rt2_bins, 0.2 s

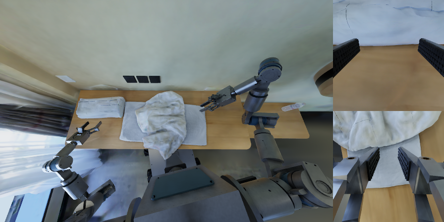R 403 -270 238, 2 42 -91, 90 -41 -17, 32. L 510 555 98, 73 -14 -67, -19 -98 0, 93. Camera 246 20 874, 28 -6 -96, -21 -98 0

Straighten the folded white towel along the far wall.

0 128 128 128 128 128 128 167 116 133 149 134 143 128 1
